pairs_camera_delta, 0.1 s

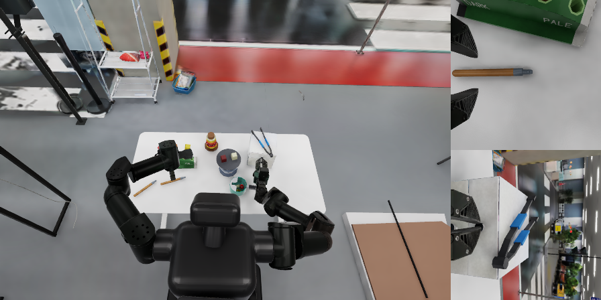R 215 59 1407, 13 -69 71, 99 12 -6, 6. L -318 152 1406, -11 58 81, 33 79 -52, 45. Camera 1339, 2 -55 -83

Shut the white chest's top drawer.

R: position x=+3 y=-4 z=+2 rotation rx=+0.1 ry=+0.1 rz=+0.2 grip=-1 | L: position x=+0 y=+0 z=+0 grip=+1
